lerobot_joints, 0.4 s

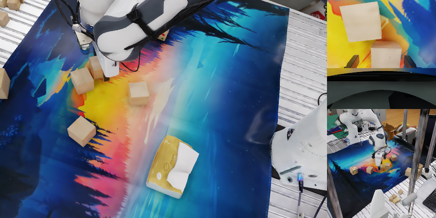R joints -5 31 2 -115 -2 145 2, 601 -38 39, -2 0 -100, 66 -75 -1, 81. Camera 390 431 738, 0 -50 -87, -94 -30 18
{"j1.pos": -5.5, "j2.pos": 30.6, "j3.pos": 2.0, "j4.pos": -115.2, "j5.pos": -1.7, "j6.pos": 145.1, "j7.pos": 1.5, "grip.pos": 100}

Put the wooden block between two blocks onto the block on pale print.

{"j1.pos": -5.3, "j2.pos": 32.3, "j3.pos": 1.7, "j4.pos": -114.9, "j5.pos": -1.9, "j6.pos": 147.5, "j7.pos": 1.9, "grip.pos": 100}
